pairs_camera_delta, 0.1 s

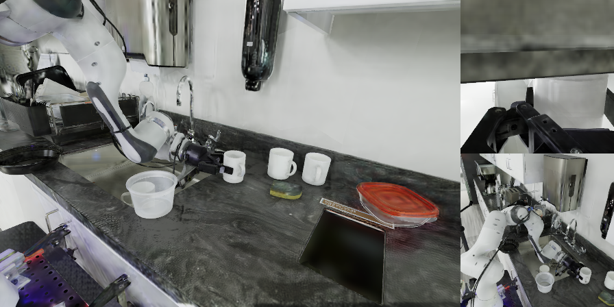R 15 42 734, 93 25 -25, 33 -33 88, 68. Camera 499, 7 -93 -37

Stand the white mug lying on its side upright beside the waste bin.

position x=+0 y=+1 z=-1 rotation rx=-0.2 ry=-0.2 rz=+0.3 grip=-40
